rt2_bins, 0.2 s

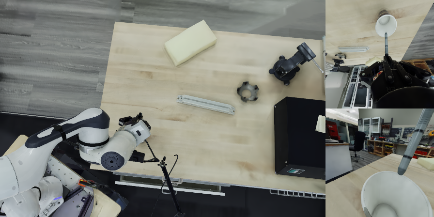R 511 -207 233, 57 20 -80, -34 94 0, 13. Camera 352 -442 1355, 22 15 -96, 57 -82 0

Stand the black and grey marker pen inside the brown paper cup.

0 128 128 126 128 128 128 254
